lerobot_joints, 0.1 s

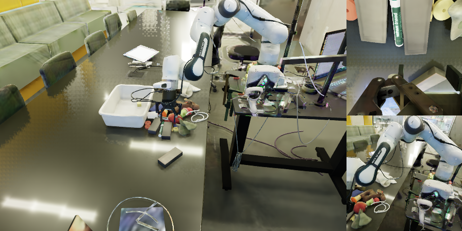R joints -1 61 39 -97 -19 160 -55, 556 463 102, -1 48 -88, -100 0 1, 68. Camera 386 1437 833, 12 -81 -58, -99 -14 0
{"j1.pos": -0.7, "j2.pos": 61.4, "j3.pos": 38.7, "j4.pos": -97.2, "j5.pos": -19.0, "j6.pos": 160.5, "j7.pos": -54.8, "grip.pos": 78}

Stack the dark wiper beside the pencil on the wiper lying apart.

{"j1.pos": -3.7, "j2.pos": 66.8, "j3.pos": 41.7, "j4.pos": -93.6, "j5.pos": -19.8, "j6.pos": 158.6, "j7.pos": -63.0, "grip.pos": 79}
